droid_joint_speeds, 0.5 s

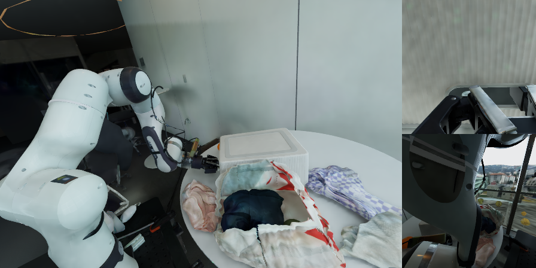R joints 44 45 1 -115 -93 108 -21, 548 234 50, 78 -56 -28, -58 -81 0, 44. Camera 190 -397 564, 37 84 -39, 86 -47 -20

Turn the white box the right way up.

[-0.02, 0.02, -0.02, 0.02, -0.03, 0.02, 0.00, 0.01]
